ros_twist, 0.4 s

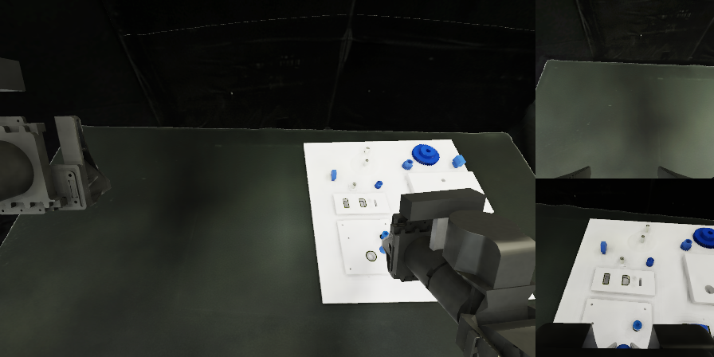R 303 -220 75, 79 7 -60, 9 -100 1, 13. L 330 253 234, 75 0 -67, 1 -100 1, 73. Camera 136 -12 539, 56 1 -83, 0 -100 -2

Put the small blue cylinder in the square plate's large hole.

right_twist: {linear: {x: -0.006, y: 0.011, z: -0.031}, angular: {x: -0.01, y: 0.11, z: 0.05}}
right_gripper: {position: 0.000}
left_twist: {linear: {x: 0.000, y: 0.000, z: 0.000}, angular: {x: 0.00, y: 0.00, z: 0.00}}
left_gripper: {position: 0.073}
